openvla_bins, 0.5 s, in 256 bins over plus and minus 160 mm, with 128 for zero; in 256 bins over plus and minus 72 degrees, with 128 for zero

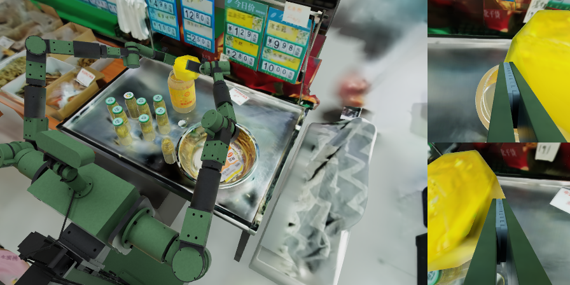R -67 -364 1259, -15 -26 96, 95 24 21, 0. L -211 -415 1297, 47 -4 88, 83 34 -43, 0. Camera 1109, 0 -59 -81

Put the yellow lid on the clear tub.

101 137 154 128 129 129 0 101 137 157 128 129 129 0
